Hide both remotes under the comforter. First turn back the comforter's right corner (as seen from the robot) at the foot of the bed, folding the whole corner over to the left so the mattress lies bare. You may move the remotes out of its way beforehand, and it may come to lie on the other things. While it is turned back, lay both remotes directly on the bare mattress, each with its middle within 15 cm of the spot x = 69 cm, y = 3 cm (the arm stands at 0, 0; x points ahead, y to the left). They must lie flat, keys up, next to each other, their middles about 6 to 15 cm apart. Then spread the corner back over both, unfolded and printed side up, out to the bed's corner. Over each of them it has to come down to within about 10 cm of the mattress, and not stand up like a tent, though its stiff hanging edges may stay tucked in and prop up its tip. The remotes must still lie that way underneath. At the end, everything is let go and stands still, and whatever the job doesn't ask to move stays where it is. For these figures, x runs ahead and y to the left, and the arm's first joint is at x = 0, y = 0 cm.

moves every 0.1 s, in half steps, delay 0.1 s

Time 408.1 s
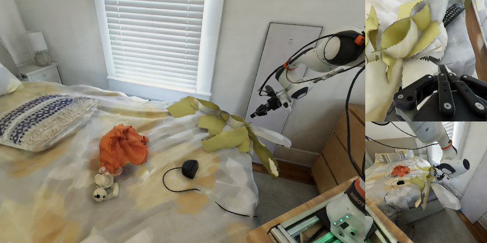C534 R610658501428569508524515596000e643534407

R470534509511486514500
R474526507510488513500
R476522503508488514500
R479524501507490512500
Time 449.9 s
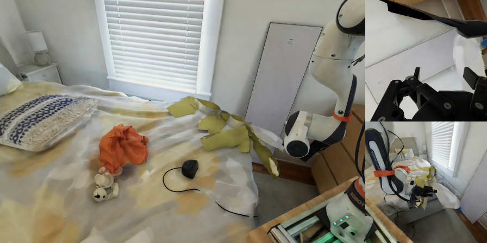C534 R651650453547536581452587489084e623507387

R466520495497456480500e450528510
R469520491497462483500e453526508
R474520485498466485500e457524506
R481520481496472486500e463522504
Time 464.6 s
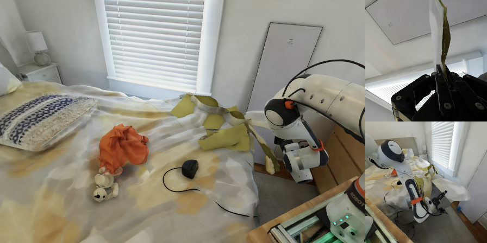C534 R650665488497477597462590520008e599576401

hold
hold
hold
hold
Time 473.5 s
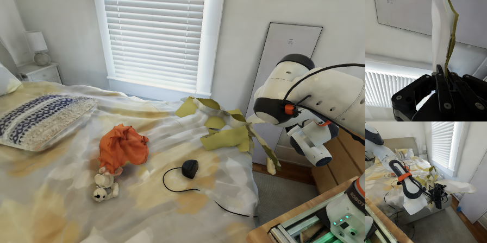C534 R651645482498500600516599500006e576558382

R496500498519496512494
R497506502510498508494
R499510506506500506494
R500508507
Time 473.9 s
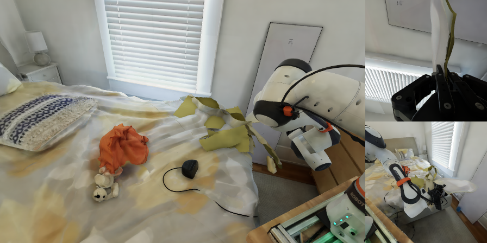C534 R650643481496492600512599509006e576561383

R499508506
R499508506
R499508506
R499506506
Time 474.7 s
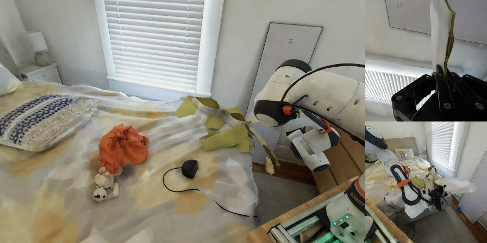C534 R651644481497490599510599510006e578562385

R494500501
R494500501
R494500501
R494500501
R494500501
R494500501
R493516500497500502493
R493532500494502506493
R492546498494504509493
R494554499492506510493
R497558502490508511493
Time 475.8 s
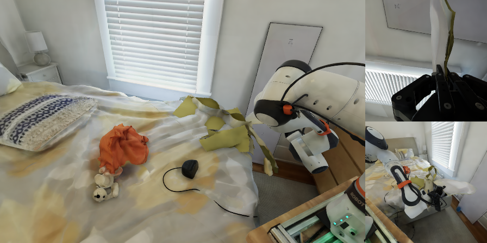C534 R650648480498491600508599509006e578563385

R500558504490508511493
R500556504492506510493
R501554506492506510493
R500556504491504508493e520512521
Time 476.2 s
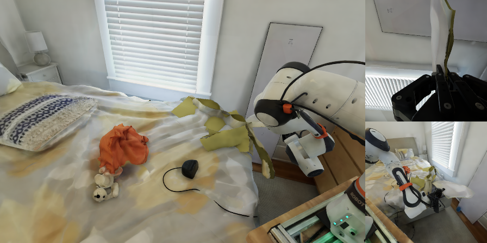C534 R650655480501494600503600506006e580564387

R500558504490502506493e520514521
R499562503490500506494
R498564501489498505494
R496566500488498503494
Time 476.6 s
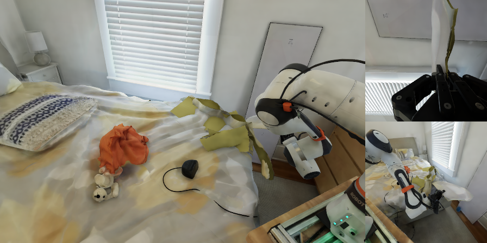C534 R651660481504495600497600505006e582566389

R494564499487496501494
R493560497486496500494e521514518
R492552495487496499494e518508514
R494550494486496497494
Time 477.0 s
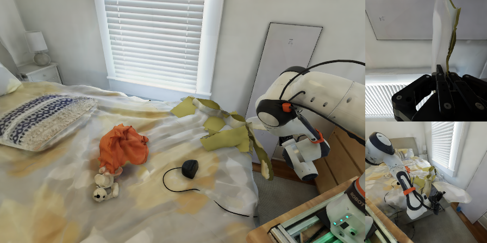C534 R651665482504496600493600504006e584568391

R493548493486494497494
R492548491487494494494
R492550491487494494494
R492550491487494494494
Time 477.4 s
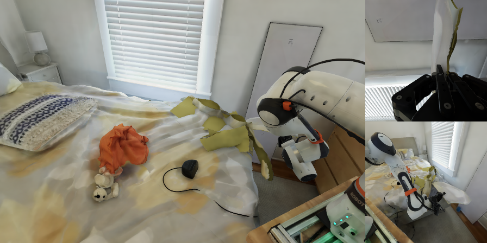C534 R651667482505497600491600503006e586568393

R491546489487494494494e513508509
R491542489487494494494e510504508
R491536489487494494494
R492532486487494491494
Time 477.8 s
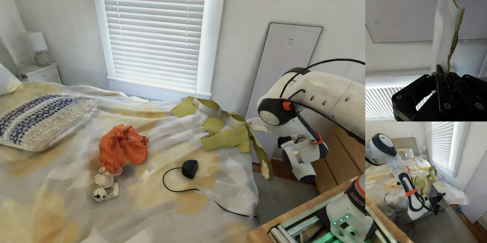C534 R651669482505498600490599503006e587569394

R492530486487494491494
R492530486487494491494
R493526488489494490494
R495518489493496493494
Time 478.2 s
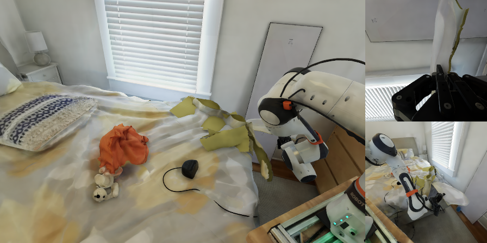C534 R650671482503500600490600500006e588569394

R499512491494498494494
R500508493
R501504494
R502502496
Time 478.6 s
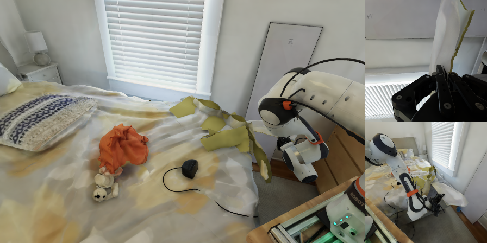C534 R650673481502502600493600498006e588569394

R502500496
R502500496
R502500496
R503498498
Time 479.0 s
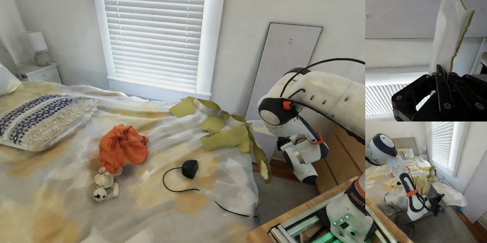C534 R650673481502503600493600497006e588569394

R503498498
R503498498
R504498500
R504498500
R504496500
R512494504501502497494
R518492510
R524490516500502496494
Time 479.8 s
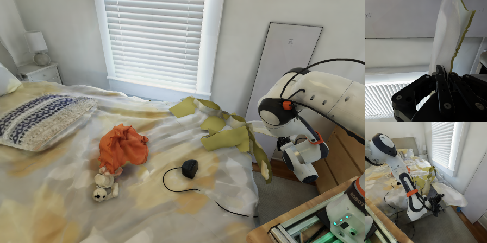C534 R650673481501503600494600497006e588569394

R530488521500504493494
R528490518500502496494
R528492518500502496494
R526494519500504496494
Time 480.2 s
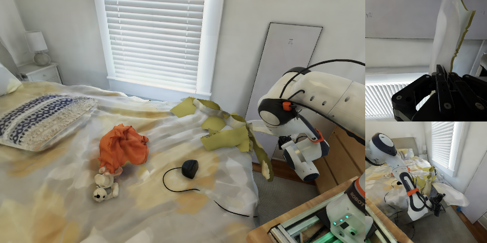C534 R651672482502504600496600496006e587569394

R526494519
R529496520500504496494
R530496521500504496494
R530496521500504496494
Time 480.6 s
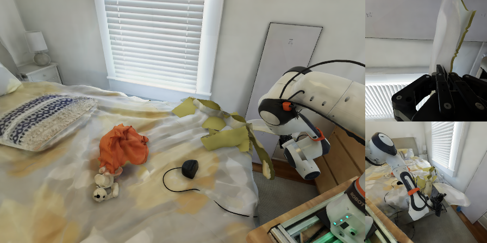C534 R653671484502504600498600496006e588569394

R526498519
R521500515
R519502512
R519504512
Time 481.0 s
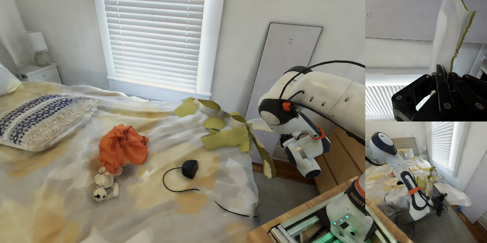C534 R654670485502504600499600496006e588569394

R517504513
R517504513
R516504511
R515504509
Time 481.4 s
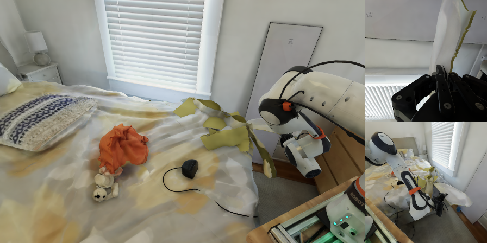C534 R655670485503505600500600495006e588569395

R511504507
R507504503
R503504498
R500502496
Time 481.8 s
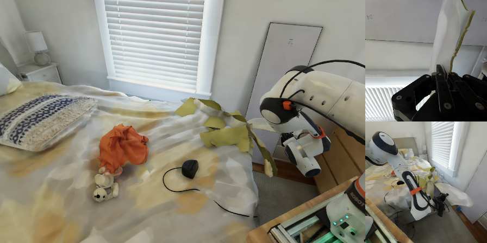C534 R657670487504504600500600496006e590569396

R499502494
R499502494
R499502494
R499502494
R499502494
R499502494
R499502494
R499502494
R493488493508498497494
R487474491517496497494
R482460490526494493494
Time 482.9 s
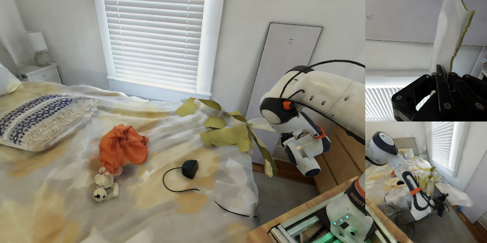C534 R657670487504503600500600497006e590569396

R478450488532492494494
R475448490537488491494e509530504
R471446492541488491494e517538508
R472450496545486486494
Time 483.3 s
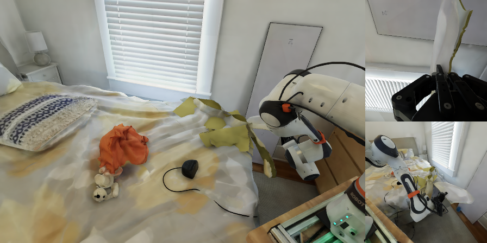C534 R654665485500490600505599510006e590573395

R474456500549486484494
R473462503549484481494e546570516
R472466504551484480494e557574519
R479478504538488486494
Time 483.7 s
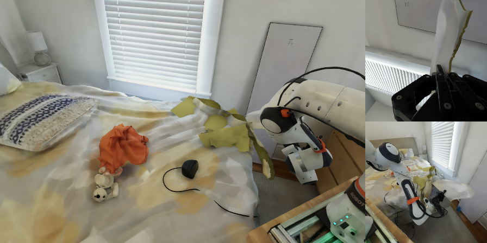C534 R651659484493470595513594530006e593580396

R484486505524492492494
R488492503515494498494
R489492502509496499494
R488492500507496500494
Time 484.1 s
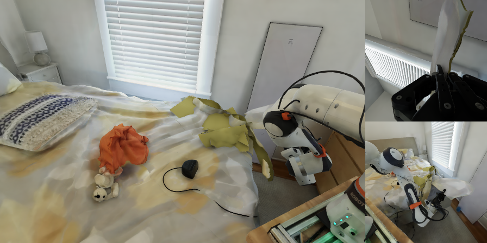C534 R650658484488461591516590540006e598585398

R490492499507496500494
R491492501507498500494
R491494501
R494496501
